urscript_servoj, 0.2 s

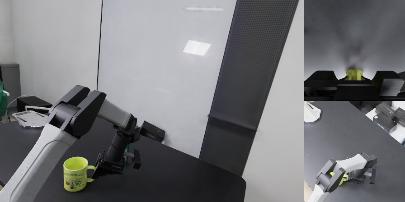R joints 0 133 100 -67 -13 50, 372 72 55, -16 24 -96, -78 -62 -2, 40. Camera -99 -365 559, 86 43 -28, 48 -87 14
servoj([-0.0013, 2.3151, 1.7499, -1.1733, -0.2349, 0.8786])
rq_move(119)

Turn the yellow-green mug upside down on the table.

servoj([0.0127, 2.3148, 1.7243, -1.1468, -0.2312, 0.8956])
rq_move(116)
